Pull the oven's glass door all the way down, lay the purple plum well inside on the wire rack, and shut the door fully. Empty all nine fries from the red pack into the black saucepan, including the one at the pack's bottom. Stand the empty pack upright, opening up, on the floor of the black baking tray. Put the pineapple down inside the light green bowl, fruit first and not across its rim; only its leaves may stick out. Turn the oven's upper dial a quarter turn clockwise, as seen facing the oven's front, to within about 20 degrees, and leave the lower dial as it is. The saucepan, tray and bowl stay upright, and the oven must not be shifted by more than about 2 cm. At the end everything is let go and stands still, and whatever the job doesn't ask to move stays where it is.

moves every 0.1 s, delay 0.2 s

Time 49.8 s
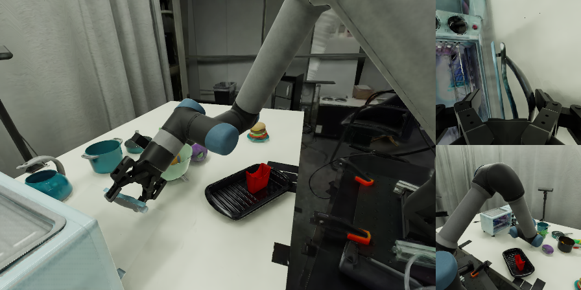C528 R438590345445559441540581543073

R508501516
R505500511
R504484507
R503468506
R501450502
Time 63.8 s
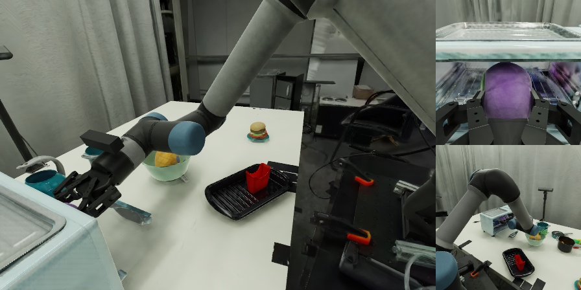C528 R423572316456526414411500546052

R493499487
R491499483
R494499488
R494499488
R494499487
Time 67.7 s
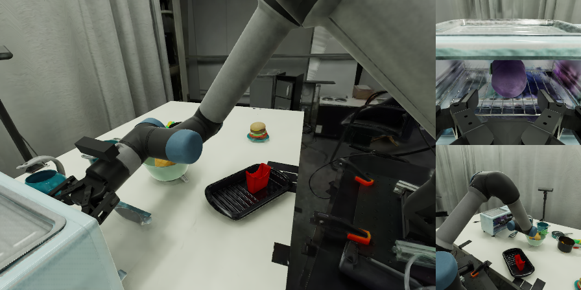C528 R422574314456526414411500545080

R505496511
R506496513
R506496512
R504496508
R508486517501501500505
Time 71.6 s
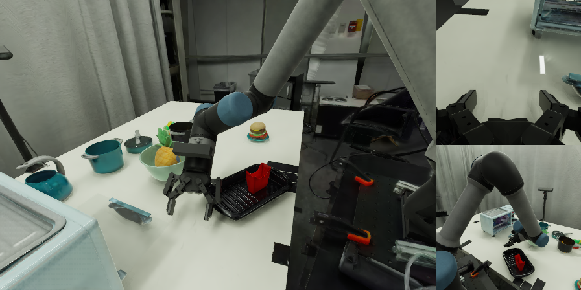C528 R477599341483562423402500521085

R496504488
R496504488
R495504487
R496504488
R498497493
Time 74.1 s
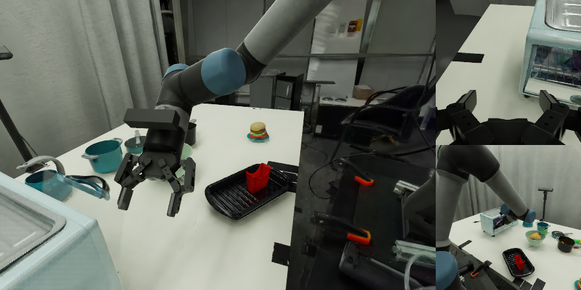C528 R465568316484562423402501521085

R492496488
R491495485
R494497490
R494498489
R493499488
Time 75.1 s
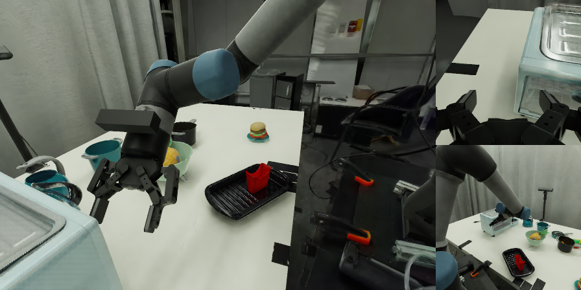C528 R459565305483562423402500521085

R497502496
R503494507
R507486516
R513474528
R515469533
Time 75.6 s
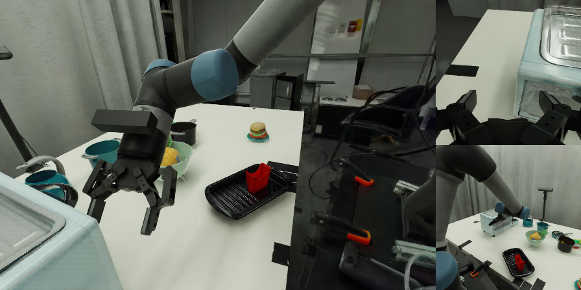C528 R459564305484562423402501521085

R501456528495503503460
R485448519490505504460
R483463509491505504460
R492484505497502501462
R499499502500500500478
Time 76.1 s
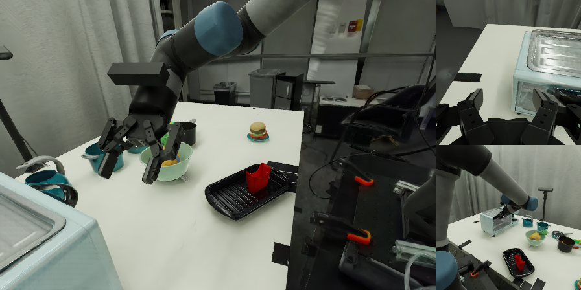C528 R460546316479555419403500525060

R499499501500500500487
hold
hold
hold
hold
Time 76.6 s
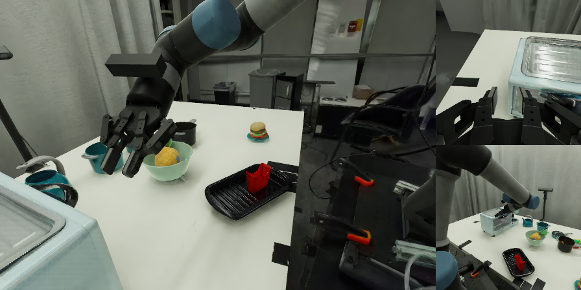C528 R459544317478554419403499526030

hold
R494501503
R478502510497502501500
R456504520494503502500
R435508529491505503500
R422515536489506504500
R416523540487508504500
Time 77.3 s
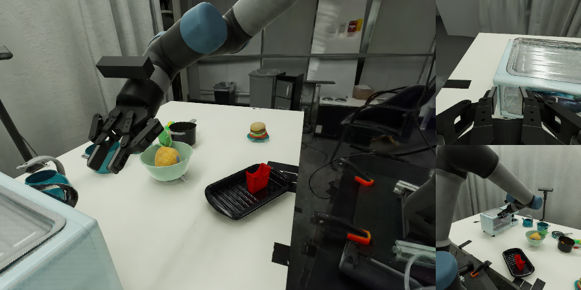C528 R449545321475550417404499529030

R416531541487508504500
R421536540487508504500
R431539537488508504500
R444538532489507503500
R459532524492505502500
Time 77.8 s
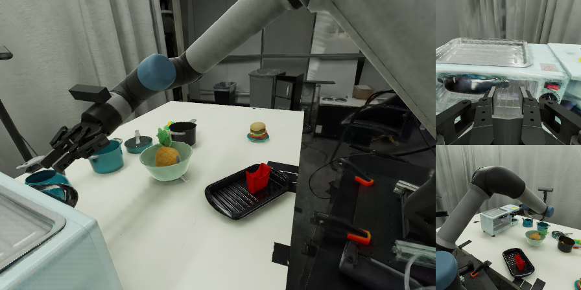C528 R412556340462531413408499540030

R476522515495503501500
R490511506497501501500
R498505501
R500502500
R500502500
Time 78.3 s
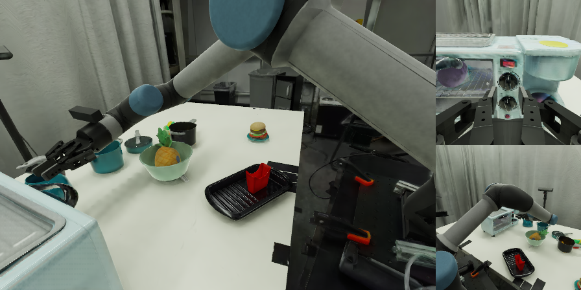C528 R397566348455521413411500545030

R500503500
R500502500
hold
hold
hold
R498502495
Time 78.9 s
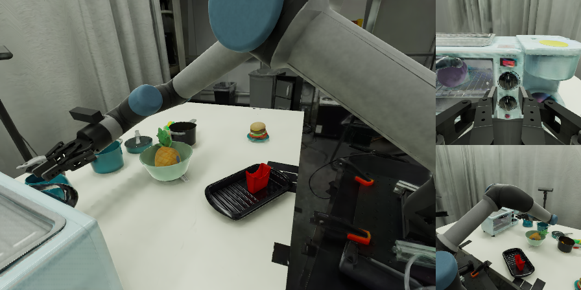C528 R397567348456520413411500545030

R496504491
R494505487
R494505486
R494506485
R494507484
R494505484500500499492
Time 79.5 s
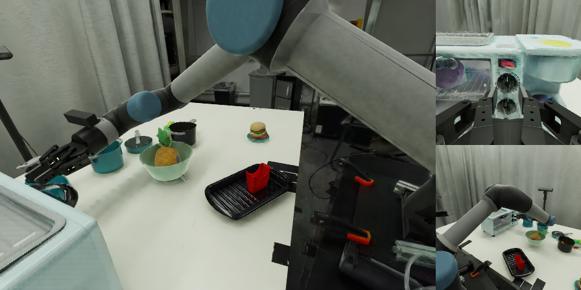C528 R395568344455520413411499546030

R494503484500500499492
R496502487500500499487
R498502490500500499495
R500502494492503485495
R501502496485507470500
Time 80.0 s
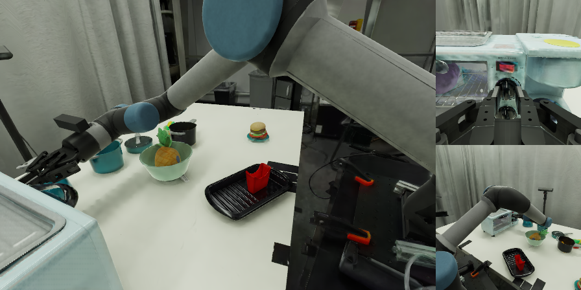C528 R392569339455521413411500546020

R501502497479509460500
R500501497480509460500
R500500498480509460500
R500500498480509460500
R500500498480509460500
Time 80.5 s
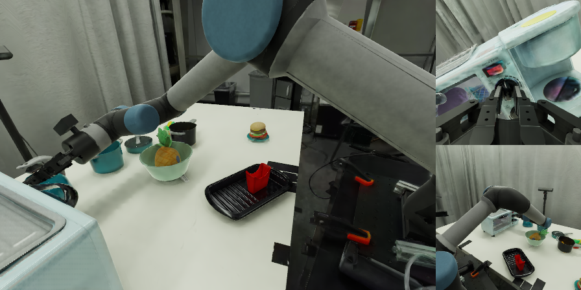C528 R392569339455521413430552549017

R500500498480509460500
R500500498480509460500
R500500498480510460500
R500500498480510460500
R500500498480509460500
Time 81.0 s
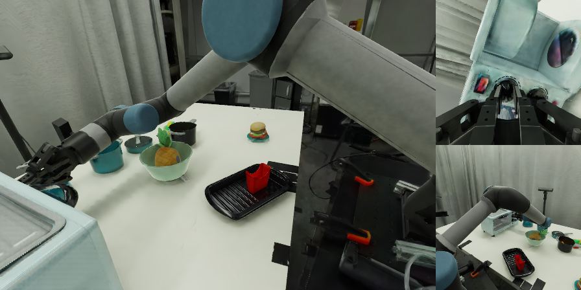C528 R392569339455521413485594530017

R501500498487505475500
R500500498495502490500
R500500498500500501513
R500500498500500500513
R501500498500500500512
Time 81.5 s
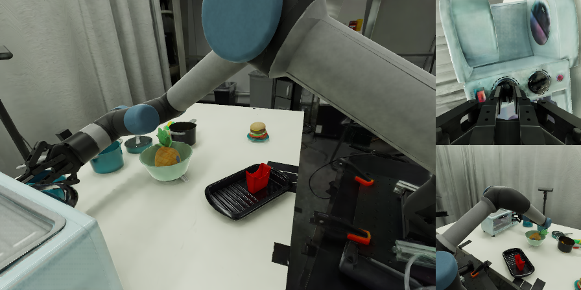C528 R392569339455521413526596509017

R501501498
R500500498
R500499499
hold
hold
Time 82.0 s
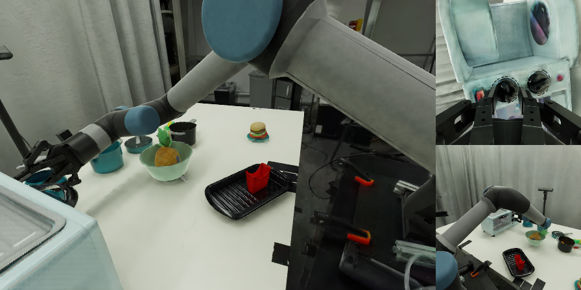C528 R392570338455521413526596509030

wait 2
R503498505
R505497510
R507496514
R507496516
R505496512
R508486519501500500540
R511476526501500500540
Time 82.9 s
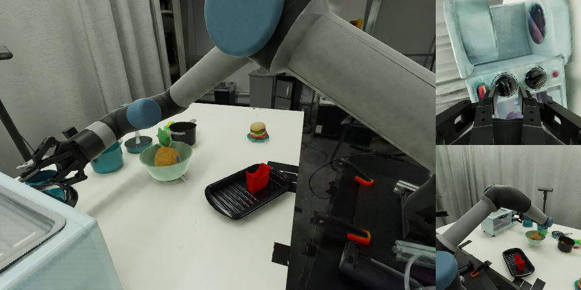C528 R395569342455521413527596509030

R515462534501500501540
R515456533500500501540
R509468522500500501528
R504485511500500501515
R500498503
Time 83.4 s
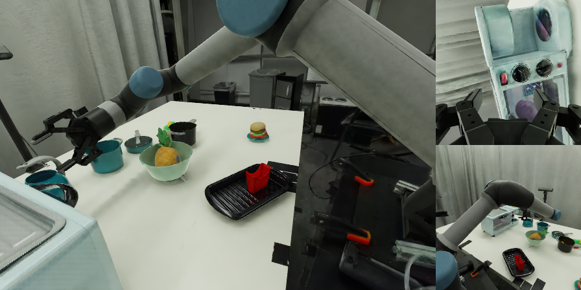C528 R401557353456521413527596509076

R500499503
R499498503
R499499503
hold
hold
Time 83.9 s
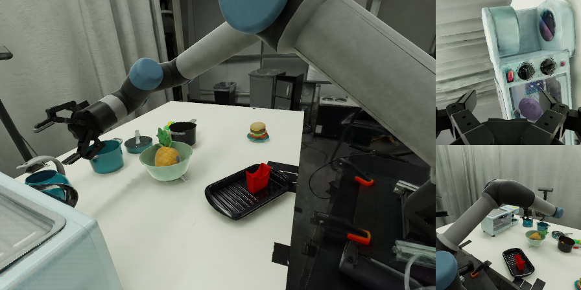C528 R401554354455520413526596509085

hold
hold
hold
hold
hold
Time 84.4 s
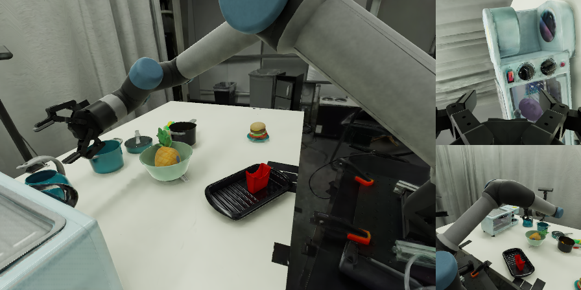C528 R401554355455520413526596509085

hold
hold
hold
hold
hold
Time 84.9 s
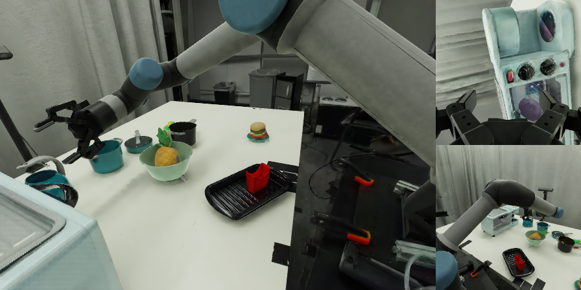C528 R401554355455520413526596509085

hold
hold
hold
hold
hold
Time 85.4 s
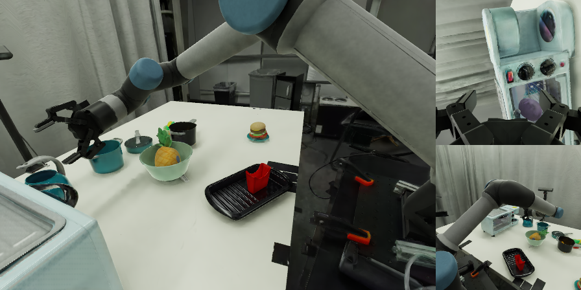C528 R401554355455520413526596509085

done
